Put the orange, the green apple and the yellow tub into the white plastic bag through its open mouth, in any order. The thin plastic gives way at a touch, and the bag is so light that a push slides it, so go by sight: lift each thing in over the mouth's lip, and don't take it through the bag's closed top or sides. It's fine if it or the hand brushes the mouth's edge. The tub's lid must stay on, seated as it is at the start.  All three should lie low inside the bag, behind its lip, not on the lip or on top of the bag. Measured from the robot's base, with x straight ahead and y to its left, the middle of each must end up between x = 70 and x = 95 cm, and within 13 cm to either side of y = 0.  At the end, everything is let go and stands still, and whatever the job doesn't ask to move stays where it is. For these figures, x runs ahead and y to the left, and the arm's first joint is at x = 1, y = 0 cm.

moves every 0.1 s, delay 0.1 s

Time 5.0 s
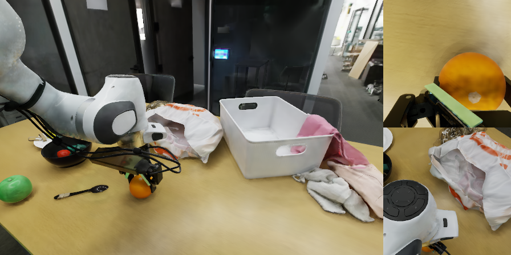C528 R460613358500600500407500537075e424481267

R498501497500500500460
R498501497500500500460
R498501497
R498501497
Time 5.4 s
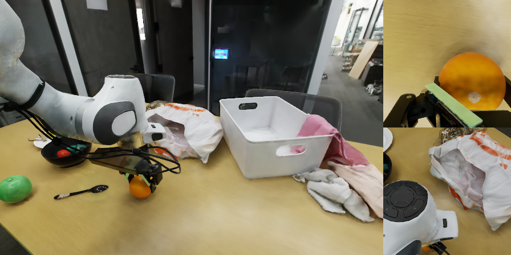C528 R460613358501600500407500537074e424481267

R498501497
R499501497
R499501497
R499501498
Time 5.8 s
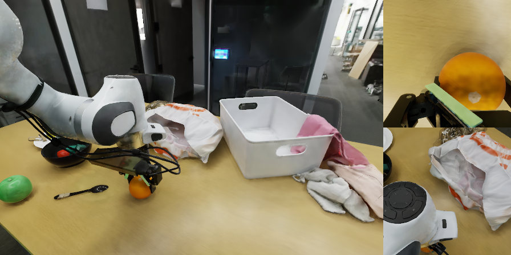C528 R460613358501600500407500537074e423481266

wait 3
R500484499
R500466499
R500444505504500498490
R503424513509501496490
R505419531515502493490
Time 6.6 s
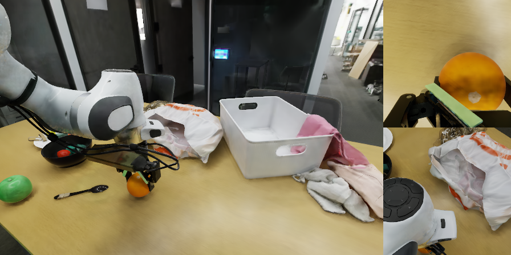C528 R459607357501600501407500537074e422480262

R507422544519503491490
R508442551519503491490
R510461555518503491490
R512475556516503491490
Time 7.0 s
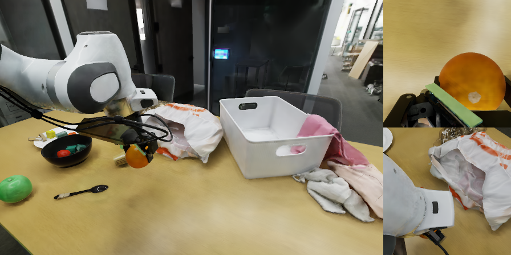C528 R460588368507598518408499540074e418479253

R512484545511502492490
R513486548511502492490
R515485553512502492490
R517484559514502491490
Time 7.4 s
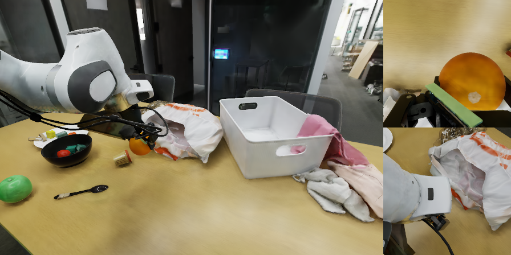C528 R460584379514594531410500543074e418479255

R516486550511501493490
R516487551511501493490
R516486551511502493490
R516485551512502493490
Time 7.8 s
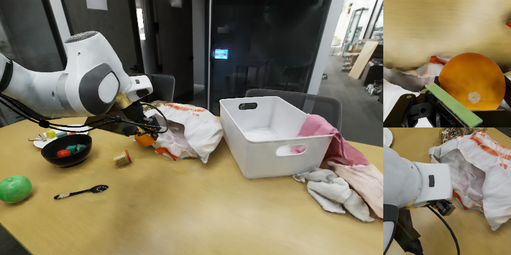C528 R462582390520589541411500545074e420480261

R514486548511501493490
R513488537508501495490
R512489533505500496490
R512488531504500497490
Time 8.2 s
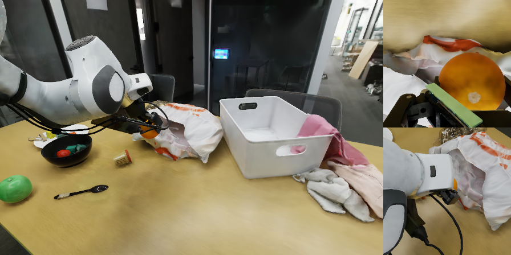C528 R463581399524585547411499547074e422481267

R511487530504500497490
R511487529504499497490
R511488527504499497490
R511489526503499496490
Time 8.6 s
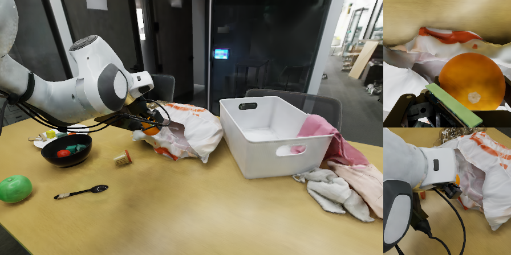C528 R464580403525584549412499547074e423482270

R510489525503499496490
R510489525503500497490
R510490522503500497490
R509490519503499497490
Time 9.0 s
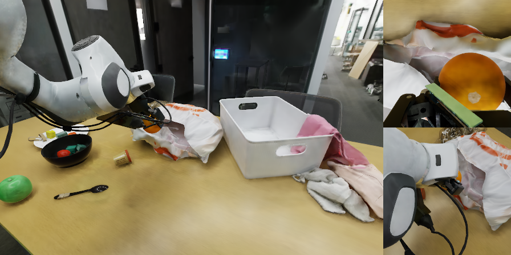C528 R464580406526583550412499547074e424482272

R509491517502499497490
R509490515502499497490
R509490515502499497490
R508490514502499497490
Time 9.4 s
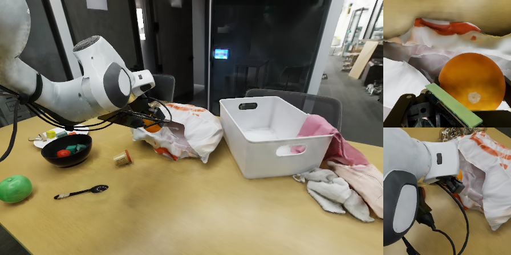C528 R464580408526582550412499547074e424483273

R507492512
R505496508
R503499505
hold
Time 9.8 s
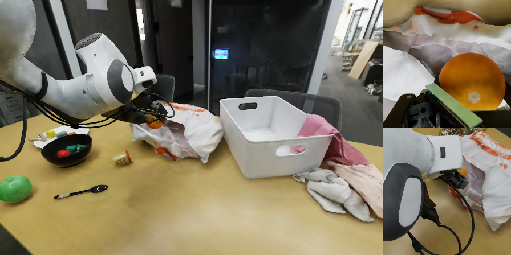C528 R466577411528581551412501547074e425483274

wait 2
R499499498
R499499498
R499499498
R499499498
R499499498
R499499498
R499499498
R504510508
R508520518
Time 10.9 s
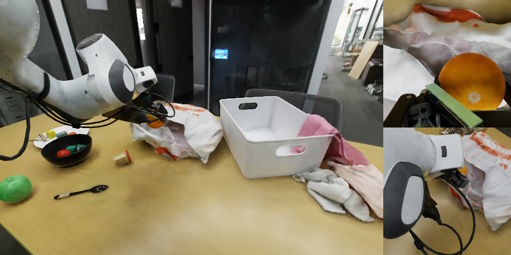C528 R466578411528581552411501546074e425484276

R509523521
R513530529
R517535533
R519538537
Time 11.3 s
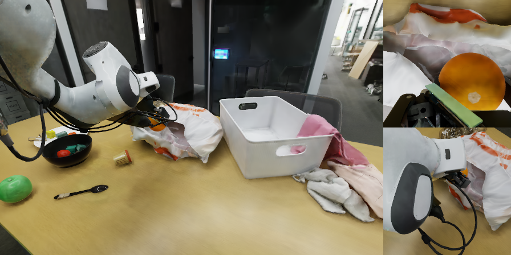C528 R468583415528581551411501546074e428486281

R516531532
R516532533
R516531533
R516531533
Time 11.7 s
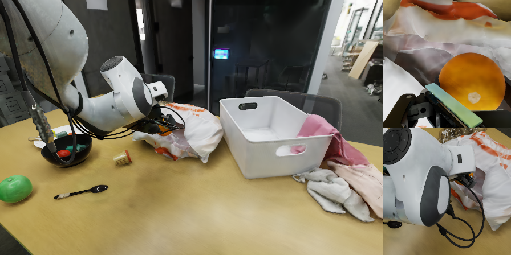C528 R472593422527581551412500547074e432491290

R513526528
R511523526
R509520523
R509517521
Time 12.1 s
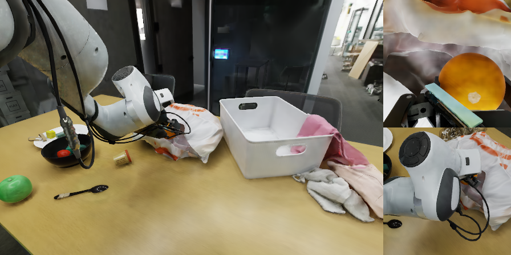C528 R476600428527582551412500547074e435496297

R508516519
R507514517
R505511514
R505510513
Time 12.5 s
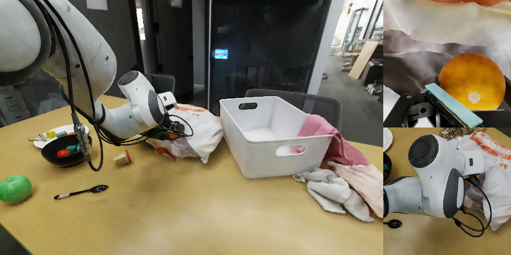C528 R477604431527581551412500547074e437500301

R504509512
R505510512
R505510512
R504509511
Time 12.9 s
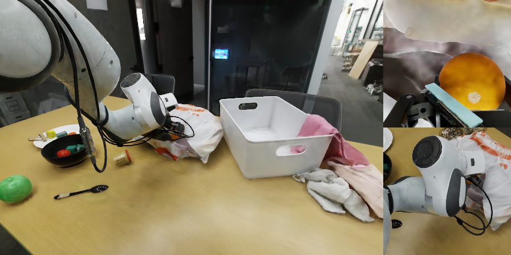C528 R478605433527581551412500547074e438502303

R503507509
R502505508
R502504507
R502504506
